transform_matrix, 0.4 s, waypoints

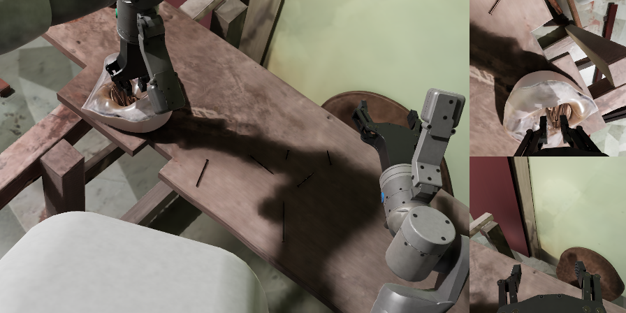R 568 -234 176, 95 13 -30, 13 -99 -1, 72. L 551 154 69, 0 -1 -100, -66 75 0, 18. Camera -5 -7 876, 52 -3 -86, 24 -96 17
right matrix: 0.295 0.133 0.946 0.568 0.027 -0.991 0.131 -0.234 0.955 -0.013 -0.296 0.176; gripper: 0.072
left matrix: -0.750 -0.662 -0.002 0.551 -0.662 0.750 -0.005 0.154 0.005 -0.003 -1.000 0.069; gripper: 0.018

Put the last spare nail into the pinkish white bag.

left matrix: -0.966 -0.258 -0.002 0.505 -0.258 0.966 -0.003 0.071 0.003 -0.002 -1.000 0.056
